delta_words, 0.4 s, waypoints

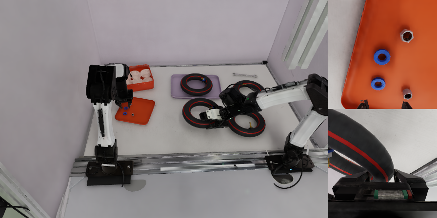R 207 847 748, -65 75 15, 20 36 -91, 43. L -205 884 901, 1 100 2, 99 -2 11, 32. Camera 939, 0 71 71, 100 0 0

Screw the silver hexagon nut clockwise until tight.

R down 1 tipaway 0 close 11 L left 4 down 11 near 6 tipnear 3 cw 1 tipleft 1 open 1
